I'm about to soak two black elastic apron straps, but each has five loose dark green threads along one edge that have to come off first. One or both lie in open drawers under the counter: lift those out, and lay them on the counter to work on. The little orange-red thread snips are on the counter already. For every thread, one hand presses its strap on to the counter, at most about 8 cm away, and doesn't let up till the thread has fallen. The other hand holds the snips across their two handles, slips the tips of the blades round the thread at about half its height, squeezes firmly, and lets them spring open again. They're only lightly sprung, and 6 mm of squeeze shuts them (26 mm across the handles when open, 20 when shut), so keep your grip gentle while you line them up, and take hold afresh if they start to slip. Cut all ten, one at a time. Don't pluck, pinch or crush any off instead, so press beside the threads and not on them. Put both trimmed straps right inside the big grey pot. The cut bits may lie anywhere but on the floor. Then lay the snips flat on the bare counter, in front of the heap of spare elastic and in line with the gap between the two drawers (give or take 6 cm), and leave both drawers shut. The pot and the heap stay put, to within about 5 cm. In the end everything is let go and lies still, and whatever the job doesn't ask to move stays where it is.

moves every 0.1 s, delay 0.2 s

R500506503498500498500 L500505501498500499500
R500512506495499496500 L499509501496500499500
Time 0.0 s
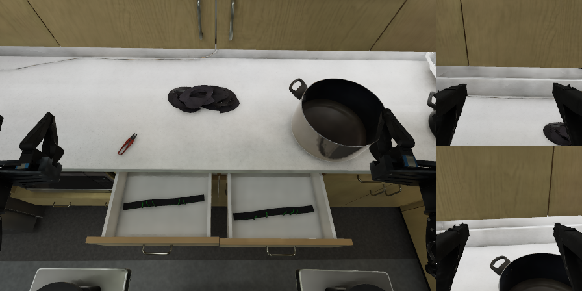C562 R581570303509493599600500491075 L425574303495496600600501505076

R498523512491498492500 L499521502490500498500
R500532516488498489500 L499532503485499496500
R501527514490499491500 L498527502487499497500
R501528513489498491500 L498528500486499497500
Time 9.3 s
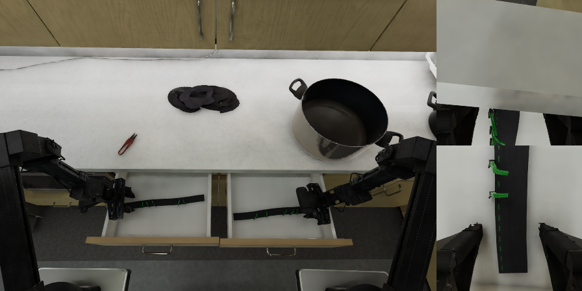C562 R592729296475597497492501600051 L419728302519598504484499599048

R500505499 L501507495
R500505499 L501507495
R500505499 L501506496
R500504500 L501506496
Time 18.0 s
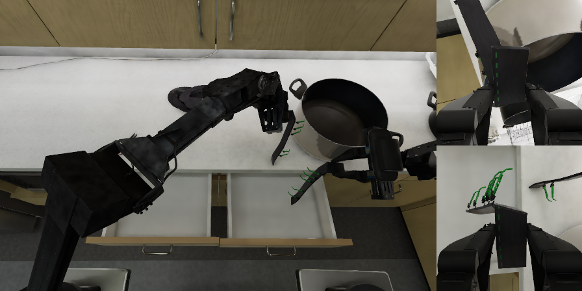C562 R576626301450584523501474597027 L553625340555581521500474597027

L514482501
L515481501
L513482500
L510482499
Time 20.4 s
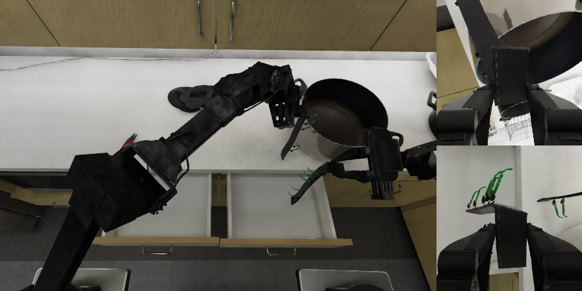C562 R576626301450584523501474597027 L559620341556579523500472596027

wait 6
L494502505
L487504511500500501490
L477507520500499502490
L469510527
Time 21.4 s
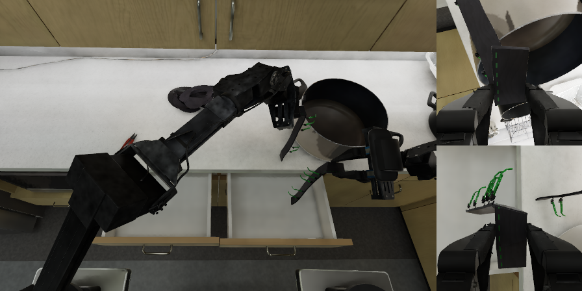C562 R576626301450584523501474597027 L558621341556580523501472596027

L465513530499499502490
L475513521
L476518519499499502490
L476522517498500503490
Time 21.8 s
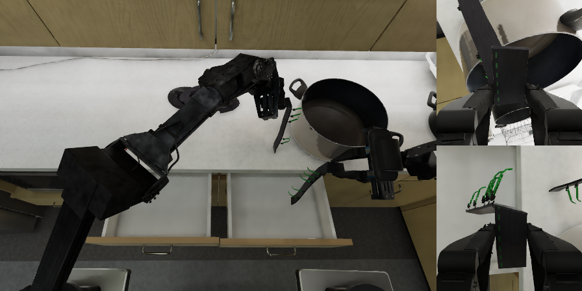C562 R576626301450584523501474597027 L547622351554581524499472596027

L471527519497500504490
L474526516497500504490
L472525516498499504490
L470528514498500504490
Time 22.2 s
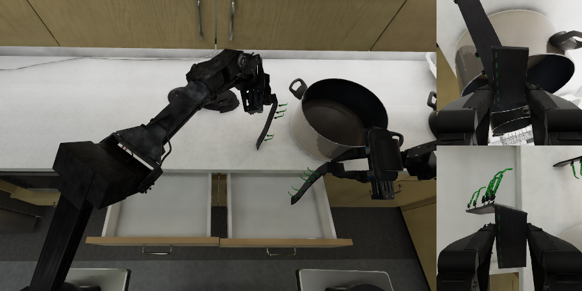C562 R576626301450584523501474597027 L539626356552582523500473596027

L466533513497500505490
L471530510496499504490
R496499500 L471532507496499504490
R491498501 L470537502495500505490
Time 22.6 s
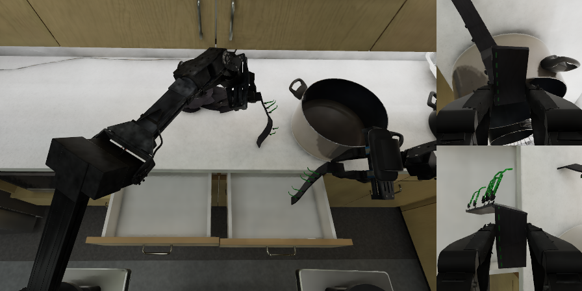C562 R576626301450584523501474597027 L529630361549584524500473596027

R487498501 L467540501495500505490
R487498501 L474530501497499504490
R483498500 L472528501497499504490
R480497500 L470528500497499504490
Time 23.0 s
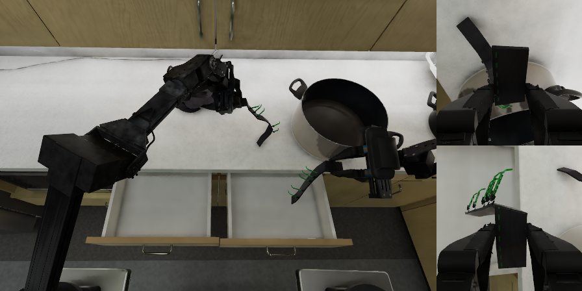C562 R574626302451584523501474596027 L520641362544587520501477597027

R475497500 L467529500497499505490
R480498499 L473520501498499503490
R480499498 L473520502498499503490
R479498499 L471523501497500504490
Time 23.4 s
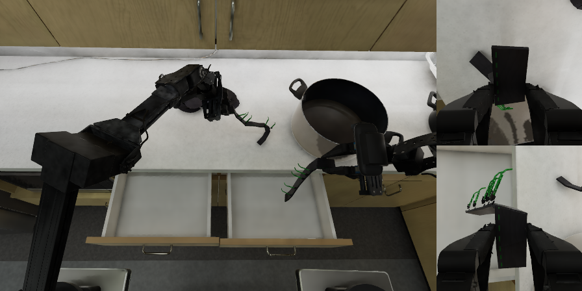C562 R568625303451584523501474596027 L510650362540590517500481598027

R476498499 L468528500497500505490
R481498498 L473525499497500504490
R481498498 L473530498496499504490
R479498499 L472536497495500505490
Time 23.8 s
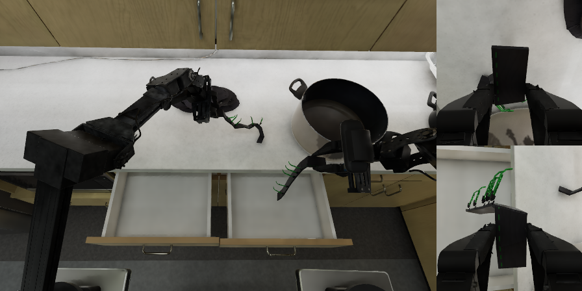C562 R563624304451584523501474597027 L503654363537592516501482598027

R476498499 L467542496493500505490
R481498499 L473538496494500504490
R482497500 L472538496494499505490
R481497501 L470541494493500505490
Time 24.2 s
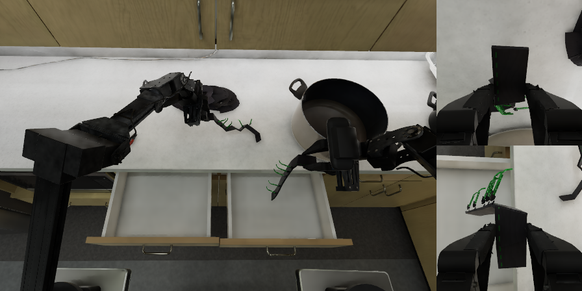C562 R556623304451584523501475597027 L493662364533593514501485599027

R477495502 L467545494492500505490
R482495502 L473536496494500504490
R480494503 L471534498495500504490
R477493503 L471534498495500504490
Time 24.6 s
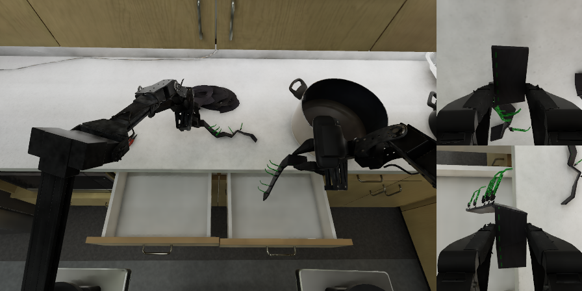C562 R550623304451584522501476597027 L484672363528596509500491600027

R475493503 L471535497495500504490
R476493503 L471531497495500504490
R478494504 L475528497496500504490
R481495504 L479525496496500503490
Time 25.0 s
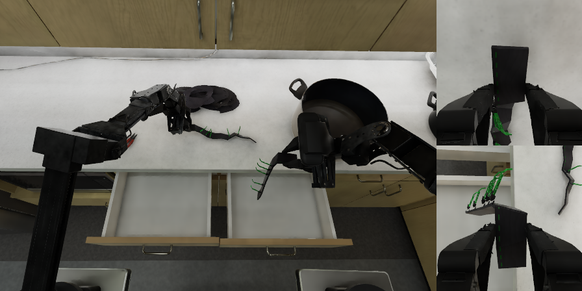C562 R544621305451584522502476597027 L477679363525597506501494600027

R483497503 L483522496496500502490
R487498502 L486519496497500502490
R489498502 L486517496497501502490
R490498502 L487515497
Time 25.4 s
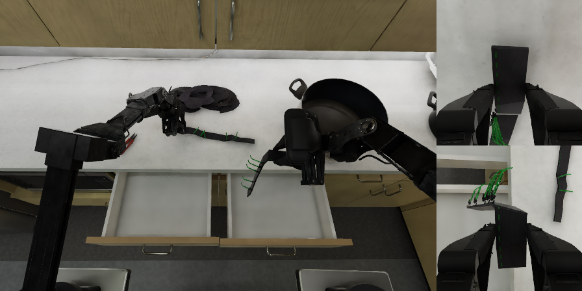C562 R538620306451584522501475597027 L471684363522598503500496600027

R489498502 L488516496
R489498501 L487516496
R489497501 L487516496
R490498501 L488515496497500501490
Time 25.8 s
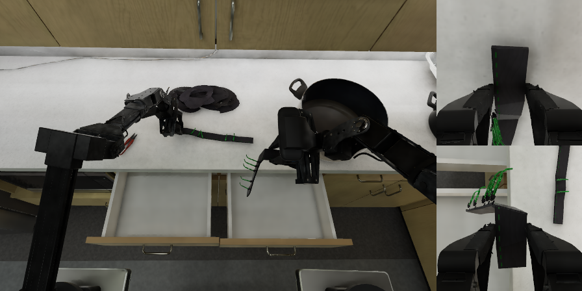C562 R536620307451584522501475597027 L469685363521598503501497600027

R493499501 L491514495497500501490
R495499501 L494513496
R496499501 L495512496
R496499501 L496512496
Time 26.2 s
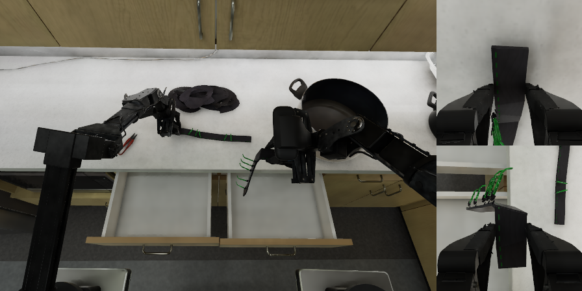C562 R534619307451584522501475597027 L467686363521598502501497600027

R496500500 L496512496
R496499500 L496509496
R497499501 L498505498
L499502499
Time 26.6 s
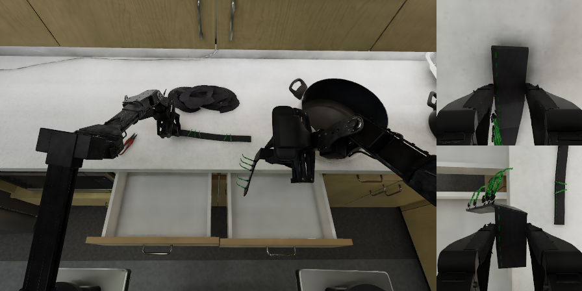C562 R533619307451584522501475597027 L466688363520598501501499600027

hold
hold
hold
hold
